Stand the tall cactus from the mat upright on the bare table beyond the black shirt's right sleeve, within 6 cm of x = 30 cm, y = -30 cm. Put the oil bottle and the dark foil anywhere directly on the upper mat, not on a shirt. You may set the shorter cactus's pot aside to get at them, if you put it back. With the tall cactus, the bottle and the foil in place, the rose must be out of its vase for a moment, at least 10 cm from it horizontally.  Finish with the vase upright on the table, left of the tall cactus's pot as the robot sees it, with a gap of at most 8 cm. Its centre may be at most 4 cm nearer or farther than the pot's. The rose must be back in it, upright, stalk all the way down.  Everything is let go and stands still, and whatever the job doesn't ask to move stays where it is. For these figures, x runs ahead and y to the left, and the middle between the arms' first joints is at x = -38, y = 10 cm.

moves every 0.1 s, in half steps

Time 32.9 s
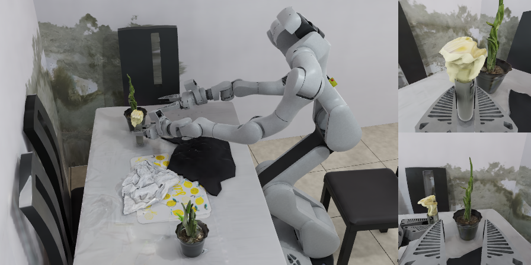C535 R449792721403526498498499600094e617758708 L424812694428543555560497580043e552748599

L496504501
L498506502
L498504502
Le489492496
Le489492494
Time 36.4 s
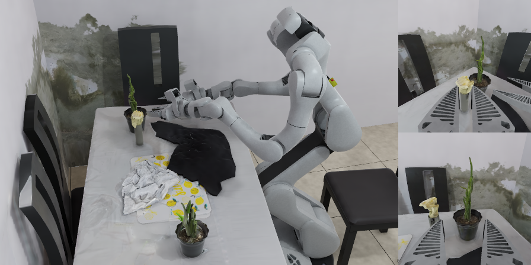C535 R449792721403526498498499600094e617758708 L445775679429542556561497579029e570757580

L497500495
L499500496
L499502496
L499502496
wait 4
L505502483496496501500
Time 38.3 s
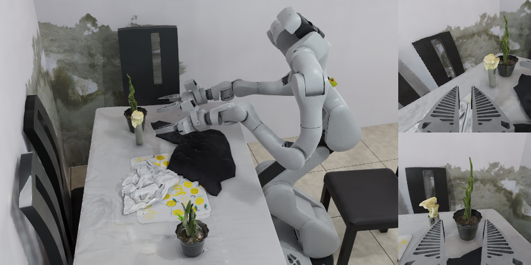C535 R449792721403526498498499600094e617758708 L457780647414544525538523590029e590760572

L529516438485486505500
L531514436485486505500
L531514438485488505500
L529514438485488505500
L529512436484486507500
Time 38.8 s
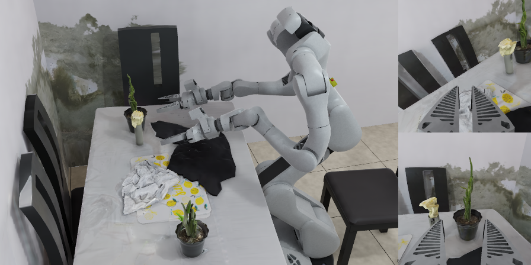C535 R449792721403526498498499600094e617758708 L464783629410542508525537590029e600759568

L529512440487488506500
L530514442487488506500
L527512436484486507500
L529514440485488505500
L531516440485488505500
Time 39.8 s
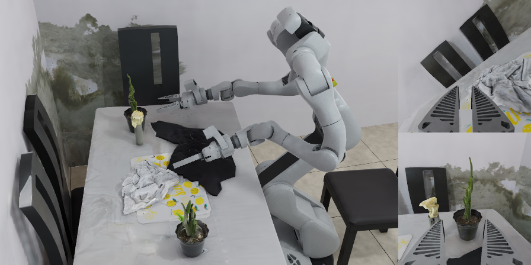C535 R449792721403526498498499600094e617758708 L478788596408530474497560580029e618755565

L529516440485488505500
L529514438485488505500
L527512440485488505500
L527512440485486505500
L529514438485486505500e531498518
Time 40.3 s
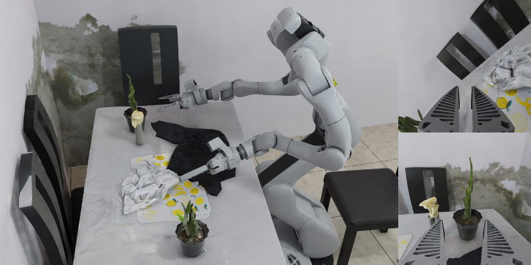C535 R449792721403526498498499600094e617758708 L485791579411521459484570569029e623754565

L529512440487488506500e535498522
L530518444487488506500
L530516442485486505500
L526512442487488506500
L524510441487488506500e523502530
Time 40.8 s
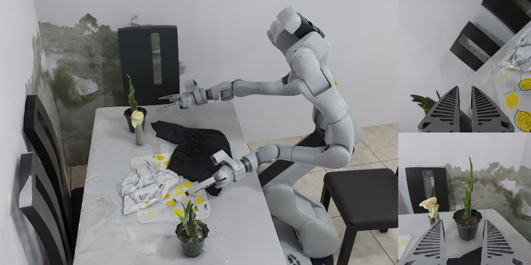C535 R449792721403526498498499600094e617758708 L492793564416511447474577559029e628753567

L525512439485488505500e523506541
L527522450489488504500
L515512472493492503500
L502504476495496503500e505506527
L497500469493496505500e507506532
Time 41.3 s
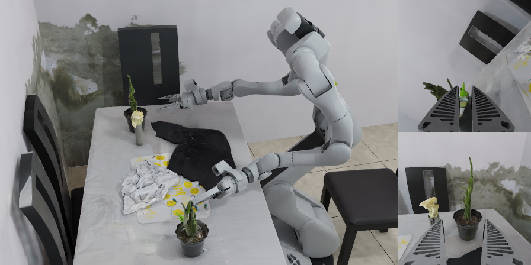C535 R449792721403526498498499600094e617758708 L497795550421501438464581547029e631754574

L502512478496496501500
L499510484498498502500
L496500489
L491498492e503504527
L487500494e505506531
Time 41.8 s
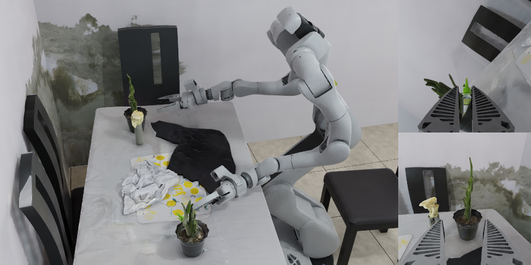C535 R449792721403526498498499600094e617758708 L496795545423499437463582544029e631755578

L489508502
L490502500
L486498498
L486498498e497506518
L488500498e498504522
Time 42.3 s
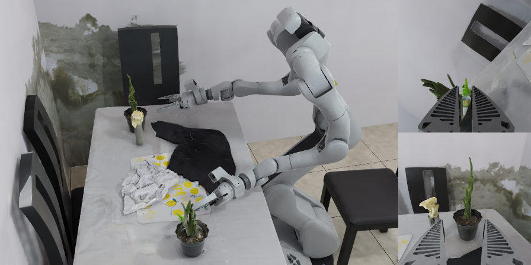C535 R449792721403526498498499600094e617758708 L494796543423499437463582544029e631756581

L493504505
L497502506
L495500505
L495500507
L495500507
L495498505
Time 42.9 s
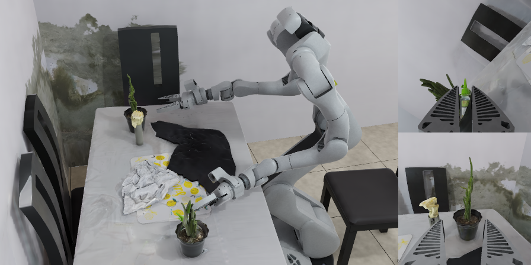C535 R449792721403526498498499600094e617758708 L494796544422499437463581545029e631756582

L497500504
hold
hold
hold
L489500494498498500495
L478500486498498500495
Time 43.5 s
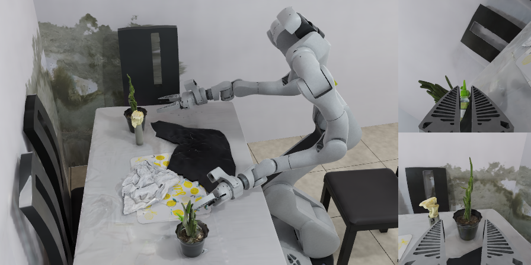C535 R449792721403526498498499600094e617758708 L492796544422499437463581544025e630757582

L473500479500500500494
L475502477
L481502482e487506506
L482500487e488506508
L485500491
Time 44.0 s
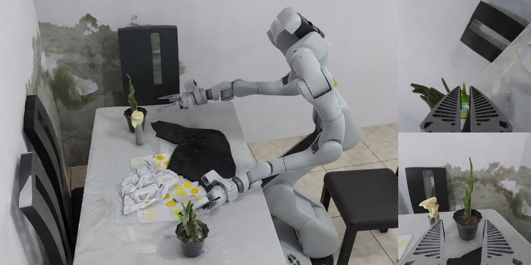C535 R449792721403526498498499600094e617758708 L487796539422499437463582544020e627758582

L488498490
L491500492
L492500490
L492500490
L492500490
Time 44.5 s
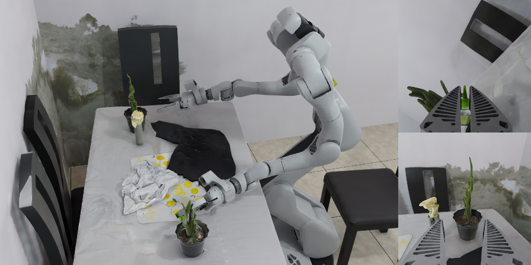C535 R449792721403526498498499600094e617758708 L484795538422498437463582544020e625759581

L493502491
L497502493500498500495
L499502496500498500495
L500502498502498500492
L502502498502498498494
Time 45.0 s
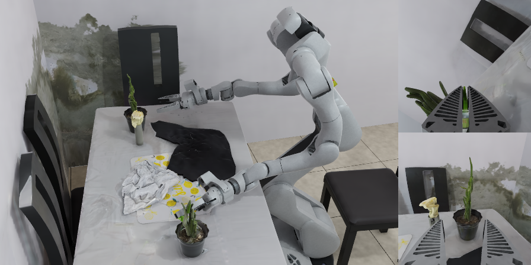C535 R449792721403526498498499600094e617758708 L483795537422499437463582544010e624759581

L503502496500500498495
L503502496500500500495
L502502498500500500495
L502502500502500500495
L502500500500500500495
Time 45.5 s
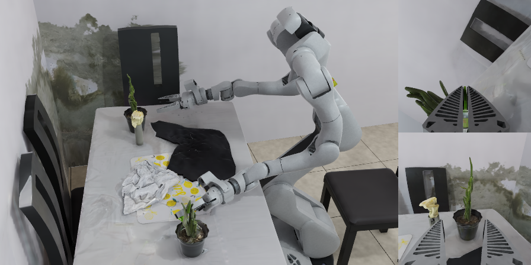C535 R449792721403526498498499600094e617758708 L483795537422499437463582544008e624759581

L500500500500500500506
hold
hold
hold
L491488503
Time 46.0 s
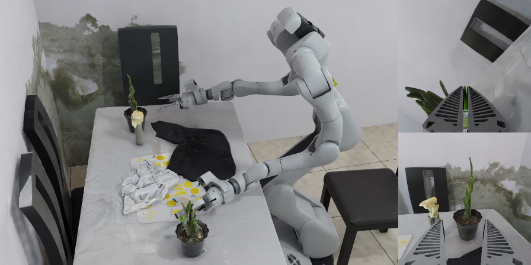C535 R449792721403526498498499600094e617758708 L483795537422499437463582544008e624759581

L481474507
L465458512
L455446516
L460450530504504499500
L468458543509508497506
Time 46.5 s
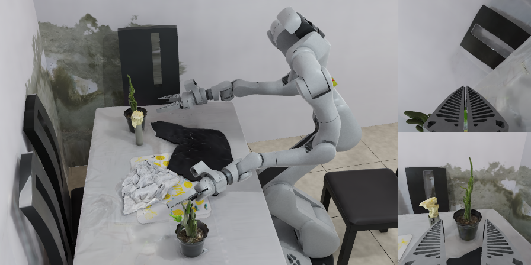C535 R449792721403526498498499600094e617758708 L475786542421502439465581548002e621760582

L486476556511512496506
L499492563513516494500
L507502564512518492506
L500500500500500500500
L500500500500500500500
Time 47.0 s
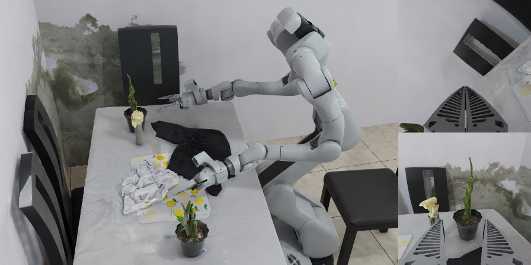C535 R449792721403526498498499600094e617758708 L474785552416509447472578556000e625759583

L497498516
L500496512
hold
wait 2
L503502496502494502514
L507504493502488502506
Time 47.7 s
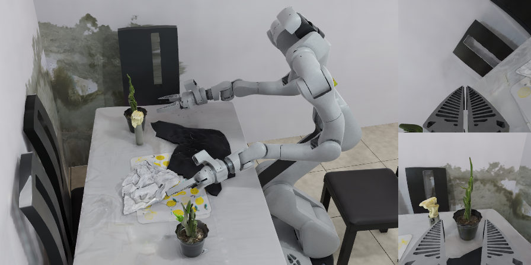C535 R449792721403526498498499600094e617758708 L474785554416509446471577557006e625759585

L514508488503480505500
L521508483505472509500
L523510484507468509512
L521512485507466509512
L521512485507466509512
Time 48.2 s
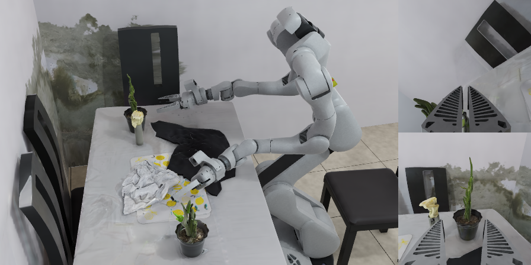C535 R449792721403526498498499600094e617758708 L480787549432506427452572550014e617762598

L521512485508466510507
L523512486508466510509
L520510487506468511507e439502534
L507504495505482509500e459502513
L500498490503486505505
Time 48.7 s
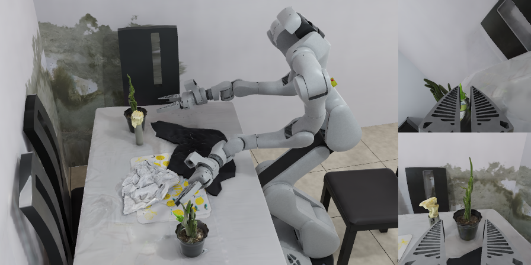C535 R449792721403526498498499600094e617758708 L486790546452506413436566540025e605762607

L505500483504484501500
L502502486506484501500
L504504489504488501500
L501502492504492501500
L500502490504492499500
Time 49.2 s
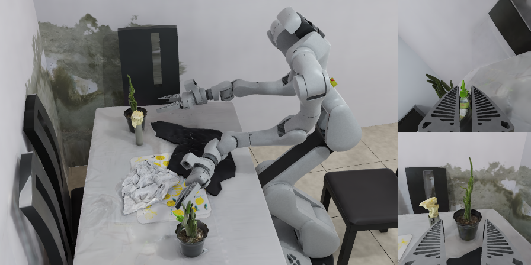C535 R449792721403526498498499600094e617758708 L486791543461509408432564535028e599762610

L500502488503494496500
L500502488503494496500
L499502492
hold
hold
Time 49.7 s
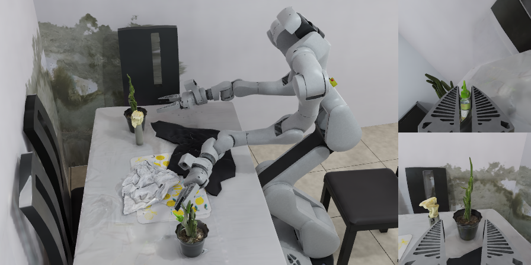C535 R449792721403526498498499600094e617758708 L486790541464511407432564534028e596762610

hold
hold
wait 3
L496502489500500500495
L490506478500500500495
L486504473498500502491
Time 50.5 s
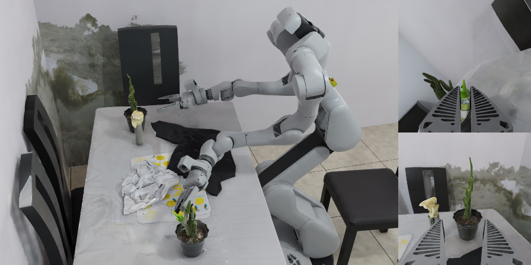C535 R449792721403526498498499600094e617758708 L486792538465511407432565534021e595762609

L486500475497498504494
L487498481
L488494486497498506500
L492494486497498508500
L494496489497498506500
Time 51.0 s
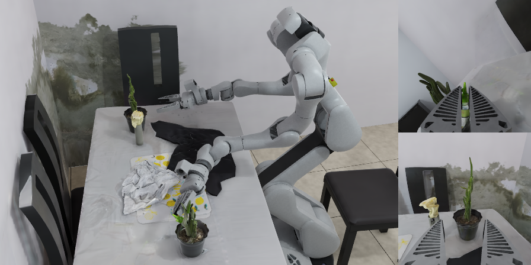C535 R449792721403526498498499600094e617758708 L484793534467509406429563531017e591762607

L494496489497498506500
L493492493495498505500
L493492495495498505500
L494492499497498504495
L496490501500500502495
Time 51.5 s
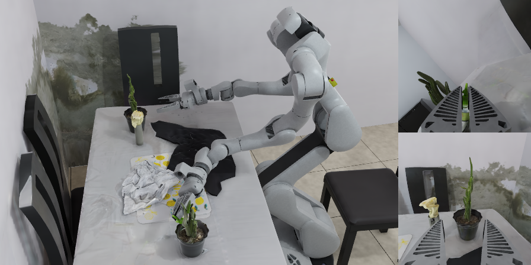C535 R449792721403526498498499600094e617758708 L484793531469506405427562528014e589761609

L496490501500502502493
L498494500498502500494
L498494502498500500495
L498494502498500500495
L498494502498500500495
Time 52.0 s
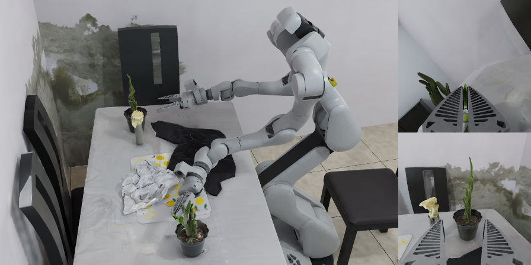C535 R449792721403526498498499600094e617758708 L483792532468506405427562528009e589761610

L498496500498500500505
hold
hold
hold
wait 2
L490488498
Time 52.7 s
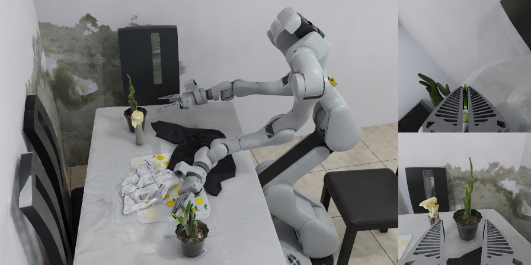C535 R449792721403526498498499600094e617758708 L483792532469505405427562528009e588761610

L478478498
L468466496
L464458498
L462448506504506503500e490500488
L461444516504510501500e500504486
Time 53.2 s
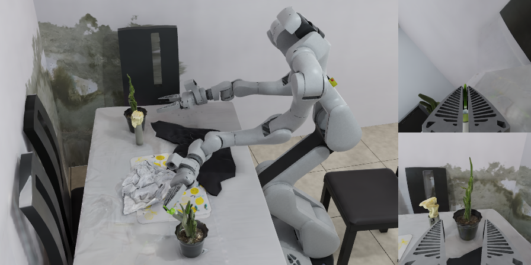C535 R449792721403526498498499600094e617758708 L474781533466506406427562530009e585761609

L478470531506520499500
L487496553510532500500
L496508560511534498500
L498512560511534496500e581510457
L501516563510534492500e573508444
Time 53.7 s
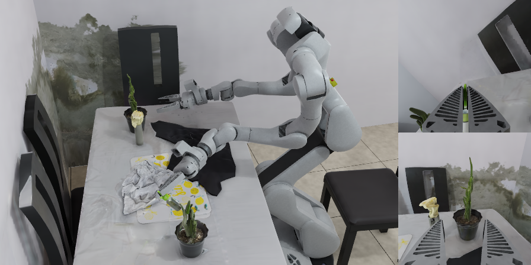C535 R449792721403526498498499600094e617758708 L469778547441514420440559555009e600763604

L506520558504534489500
L514532559503532482500
L520538558500528478500
L523538555498526475500
L523540555497526473500
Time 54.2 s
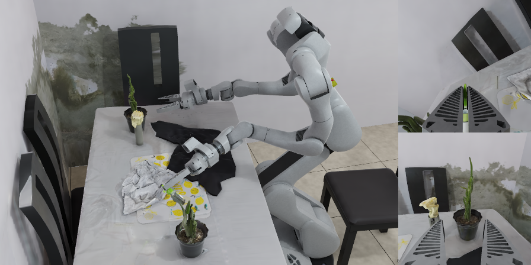C535 R449792721403526498498499600094e617758708 L471786563425527439468566568009e612763593

L523538553496526475500
L523538553496524475500
L523538555496524475500
L521538554496526475500
L519534552496526475500
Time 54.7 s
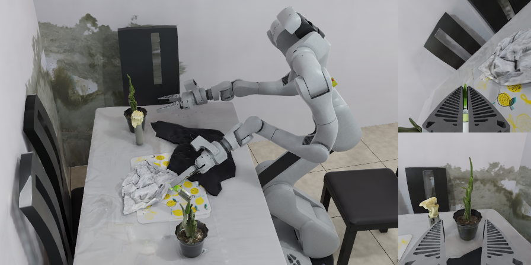C535 R449792721403526498498499600094e617758708 L476796579421543456500572570009e613762582

L520532550496526475500
L518532550496526475500
L518530550496526477500e471494467
L516528547496524477500e470496474
L520538560498526475500
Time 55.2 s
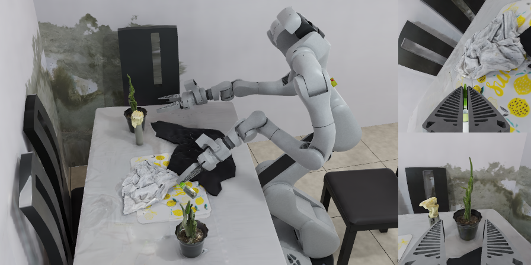C535 R449792721403526498498499600094e617758708 L481806594425560473533570564009e606760572

L516536549498524477500
L512532539497520481500e470496485
L507526528498512487500
L503528519499508494500
L502532511501506496500e533506522
